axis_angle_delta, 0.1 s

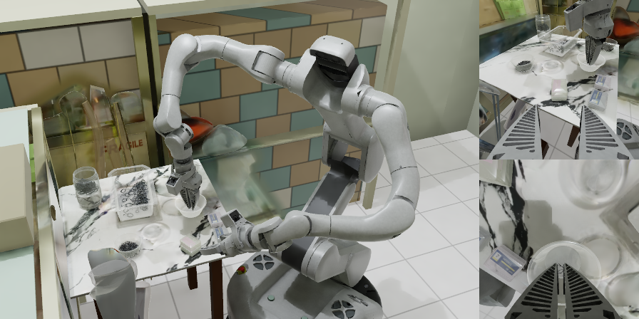R 281 -379 35, -15 -4 -99, 20 -98 1, 10. L 434 -126 99, -6 -77 -64, -100 8 0, 79. Base. Camera 1315 727 1276, -63 -53 -56, -64 77 0

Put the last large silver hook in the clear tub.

right position: -0.7 0.1 -0.6; rotation: 0.19 0.98 -0.10 0.7; gripper: 0.7
left position: 0.0 0.0 0.0; gripper: 8.0
base: 0.0 0.0 0.0
